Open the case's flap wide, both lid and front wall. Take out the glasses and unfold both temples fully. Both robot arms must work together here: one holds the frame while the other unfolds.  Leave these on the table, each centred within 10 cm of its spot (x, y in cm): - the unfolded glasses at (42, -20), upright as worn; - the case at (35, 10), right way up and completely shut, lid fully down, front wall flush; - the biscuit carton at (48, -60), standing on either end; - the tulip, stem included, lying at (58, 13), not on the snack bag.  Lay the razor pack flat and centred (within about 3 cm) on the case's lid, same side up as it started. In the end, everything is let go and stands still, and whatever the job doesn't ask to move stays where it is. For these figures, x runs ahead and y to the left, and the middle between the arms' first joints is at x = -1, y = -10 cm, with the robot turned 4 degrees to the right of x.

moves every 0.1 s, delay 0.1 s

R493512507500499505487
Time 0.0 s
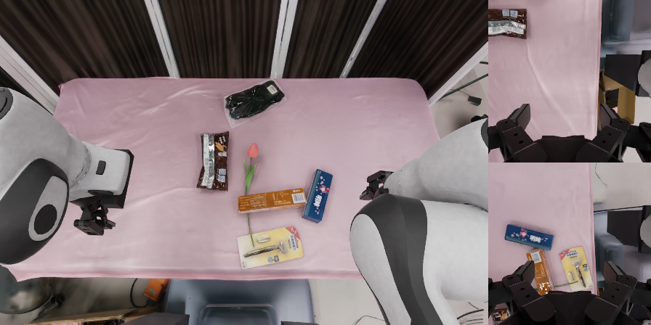C567 R565640279499600500490500400085e556557161 L437642287500600500497500400085e432556169

R486524513500498509487
R480535520500496514491
R483534518500496512500
R483537519499496513500
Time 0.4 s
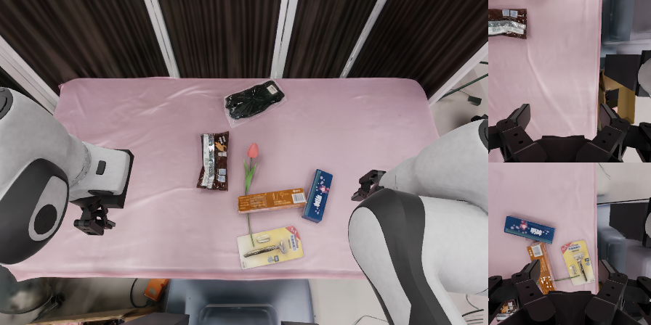C567 R561646282490600500492499400072e558555165 L437642287500600500497500400085e432556169

R481539521500496514500
R478542524500496516500
R483535519500496513500
R483536520500496513500
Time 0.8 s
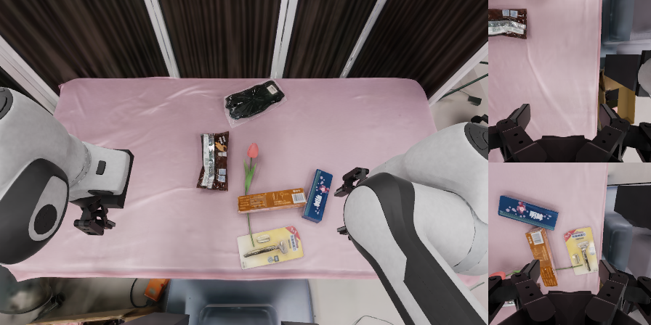C567 R555655287477597499496498400072e561552176 L437642287500600500497500400085e432556169

R482537521500496514500
R479540525501496515500
R485533521500497511500
R485535523500496511500
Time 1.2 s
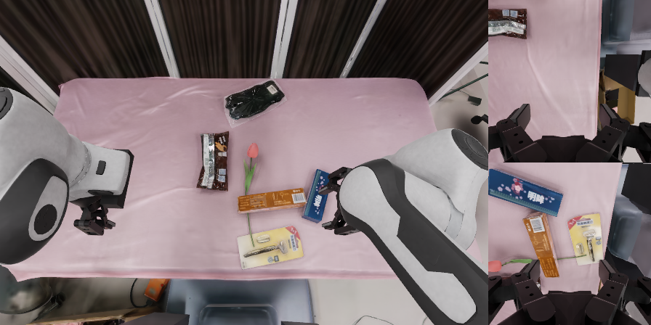C567 R549665291464593498499498400072e563549188 L437642287500600500497500400085e432556169

R484536525500496512500
R481540528501496515500
R487534524501497511500
R488538525500496510500
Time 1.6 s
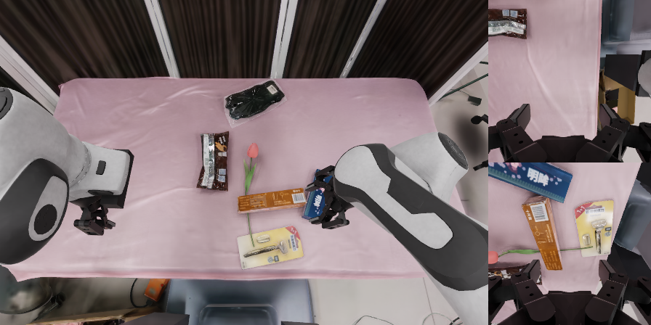C567 R544673296451587497503498400072e563549202 L437642287500600500497500400085e432556169

R486539527500496511500
R483540528501496513500
R486535523500496511500
R487533520499496510500
